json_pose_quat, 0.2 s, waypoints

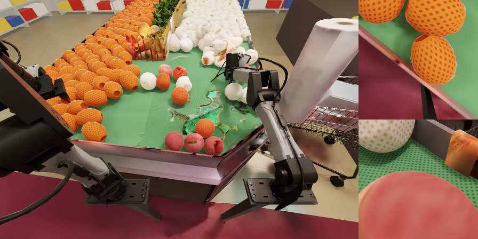R 696 -340 -15, 65 -68 -34, -72 -70 3, 82. L 211 470 193, 25 14 -96, 50 -87 1, 94. Camera -121 36 511, 63 4 -78, 1 -100 -4
{"right": {"position": [0.696, -0.340, -0.015], "rotation": [0.233, 0.758, -0.312, 0.524], "gripper": 0.082}, "left": {"position": [0.211, 0.470, 0.193], "rotation": [0.034, -0.956, -0.255, -0.142], "gripper": 0.094}}

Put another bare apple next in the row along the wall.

{"right": {"position": [0.687, -0.338, 0.026], "rotation": [0.229, 0.762, -0.306, 0.522], "gripper": 0.077}, "left": {"rotation": [0.034, -0.956, -0.254, -0.143]}}
